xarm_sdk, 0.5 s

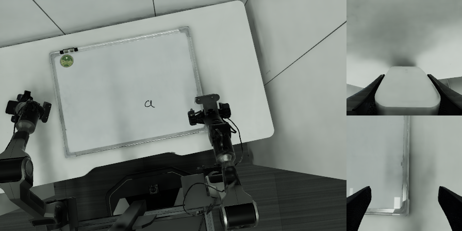R 270 -316 144, 45 1 -89, 3 -100 0, 99. L 413 399 58, 23 56 -80, -93 38 0, 59. Camera 142 -173 1363, 10 -1 -99, -18 -98 0
right.set_servo_cartesian([269.8, -315.9, 143.8, 179.8, -27.0, 1.6])
right.set_gripper_position(840)
left.set_servo_cartesian([413.5, 398.8, 57.8, 179.9, 36.9, -112.3])
left.set_gripper_position(501)

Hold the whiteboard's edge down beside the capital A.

right.set_servo_cartesian([269.9, -315.7, 143.8, 179.8, -26.9, 1.6])
right.set_gripper_position(849)
left.set_servo_cartesian([406.5, 390.3, 29.1, 178.3, 24.9, -113.0])
left.set_gripper_position(464)
